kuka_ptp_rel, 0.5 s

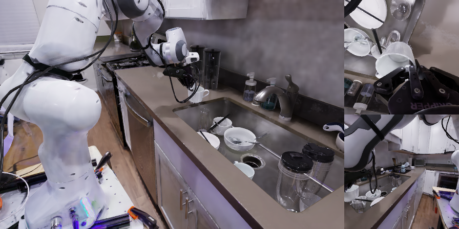R joints 28 34 -4 -98 -14 148 29, 684 297 79, 32 -2 -95, -14 99 -7, 7. Camera -16 -494 471, 52 72 -46, 81 -59 -2

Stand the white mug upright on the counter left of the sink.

PTP_REL {A1 2.01, A2 5.97, A3 1.64, A4 9.58, A5 -0.06, A6 -3.69, A7 -0.53}
GRIP(0.3)
